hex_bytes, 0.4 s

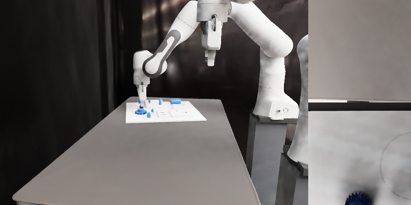R -68 340 1386, 1 100 0, -10 0 100, 31. L 166 59 781, -1 100 2, 12 -2 99, 78. Camera 374, 0 23 97, 100 0 0

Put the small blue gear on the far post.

7FB80080B800800800D2C800800800800800800000
